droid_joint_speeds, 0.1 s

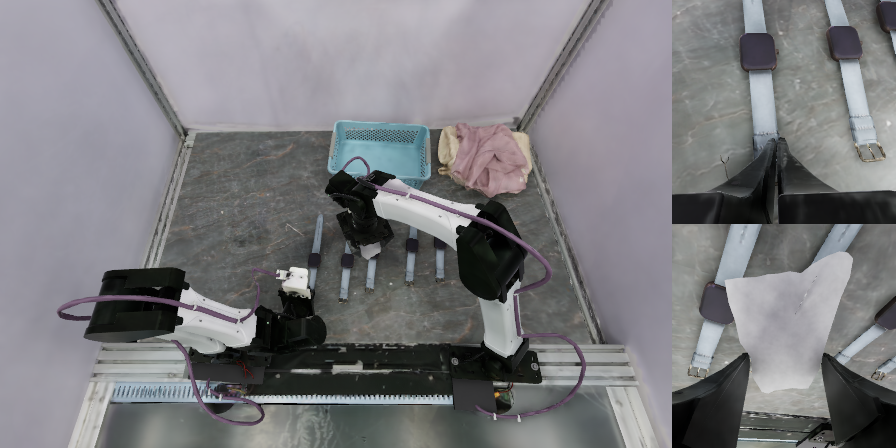R joints 50 119 96 -62 10 25, 262 -14 78, 18 -2 -98, 40 -91 9, 59. L joints -84 72 7 11 -62 -59, 151 132 23, 90 -19 -40, -15 -98 14, 3. Camera -128 25 869, 50 6 -87, 6 -100 -3

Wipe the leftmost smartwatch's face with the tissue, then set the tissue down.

[0.18, 0.14, 0.18, 0.16, -0.15, -0.47, 0.39, -0.01, -0.02, -0.01, 0.01, 0.01, 0.01, 0.97]
